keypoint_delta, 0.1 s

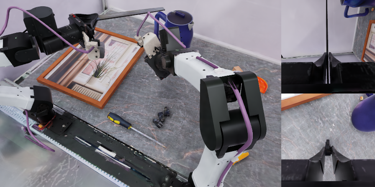R 68 591 576, -28 70 65, 74 -27 61, 16. L -144 393 621, 77 6 64, -6 100 -2, 5. Camera 716, 0 78 62, 100 0 0

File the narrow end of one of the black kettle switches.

R484524502509534440480549427 L499493500502479501498489500
